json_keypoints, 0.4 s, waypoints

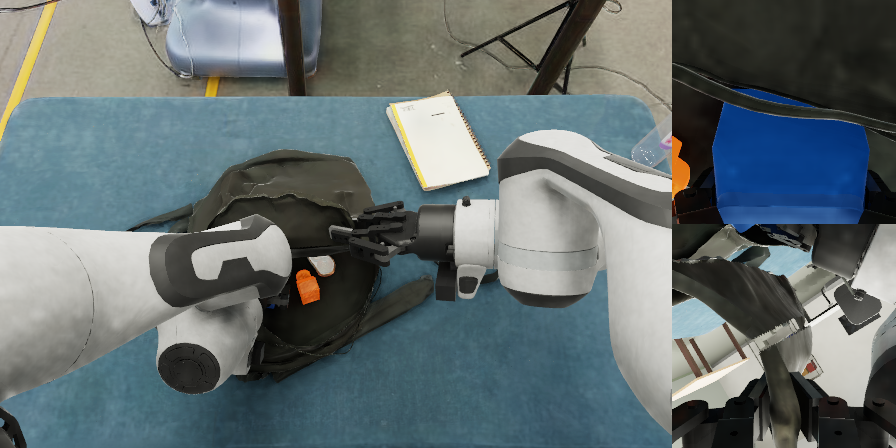R 463 -19 240, 15 95 -28, -81 28 52, 11. L 448 130 39, 55 -7 -83, 13 99 0, 60. Camera 210 -9 852, 39 0 -92, 0 -100 0
{"right": {"points": [445.3, -132.4, 273.8, 475.5, -23.1, 231.6, 450.1, -14.3, 247.9]}, "left": {"points": [381.5, 138.5, 138.7, 453.0, 169.8, 39.0, 442.6, 90.0, 39.1]}}

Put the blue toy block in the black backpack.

{"right": {"points": [445.5, -133.1, 273.7, 471.2, -22.2, 234.5, 455.1, -16.6, 244.9]}, "left": {"points": [380.7, 138.6, 140.6, 453.2, 176.6, 41.0, 440.9, 83.1, 41.0]}}
